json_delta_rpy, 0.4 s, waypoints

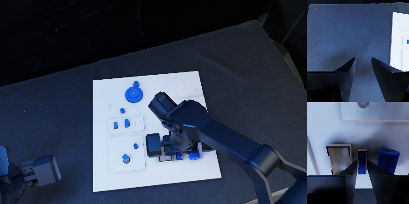R 325 -123 28, -1 -1 -100, -20 -98 1, 18. L 362 267 157, 56 0 -83, 0 -100 0, 32. Camera 150 11 771, 42 -14 -90, -30 -95 0

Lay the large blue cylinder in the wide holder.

{"right": {"position": {"x": -1.2, "y": -2.3, "z": 20.4}, "rotation": {"roll": 0.4, "pitch": 0.2, "yaw": 0.0}, "grip": 0.24}, "left": {"position": {"x": -0.1, "y": 0.0, "z": -0.1}}}
